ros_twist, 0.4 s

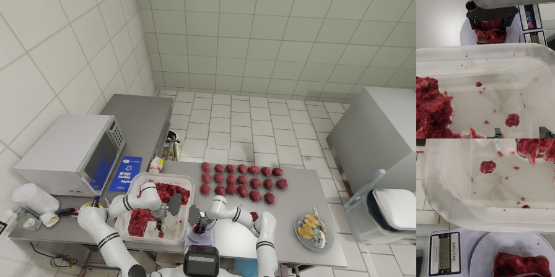R 289 31 69, 0 26 -97, 100 1 0, 38. L 269 218 172, 0 0 -100, -100 6 0, 56. Camera -41 -12 1200, 65 3 -76, 7 -100 2

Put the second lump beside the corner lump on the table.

right_twist: {linear: {x: 0.048, y: -0.102, z: 0.114}, angular: {x: 0.00, y: 0.00, z: 0.00}}
right_gripper: {position: 0.035}
left_twist: {linear: {x: 0.000, y: 0.000, z: 0.000}, angular: {x: 0.00, y: 0.00, z: 0.00}}
left_gripper: {position: 0.058}
